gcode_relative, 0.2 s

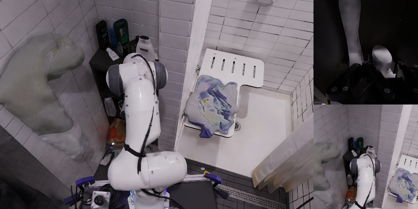R 691 -35 -69, 84 -36 -41, -39 -92 0, 33. Camera -264 -2 1054, 59 -6 -80, -11 -99 0

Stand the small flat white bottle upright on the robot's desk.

G91 G1 X0.1 Y0.4 Z3.3 A0.0 B0.0 C0.0 S0.3
